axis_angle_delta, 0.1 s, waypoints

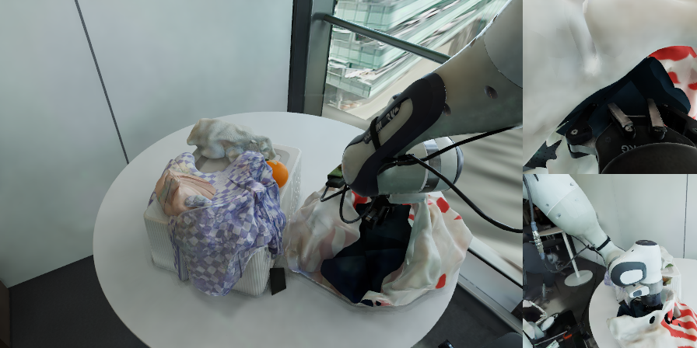R 483 -93 86, -1 -1 -100, 45 -90 0, 58. Camera 77 340 706, 72 -27 -64, -35 -94 0

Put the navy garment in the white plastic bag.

position: -0.5 0.0 -0.1; rotation: 0.47 -0.88 0.06 0.6; gripper: 2.2
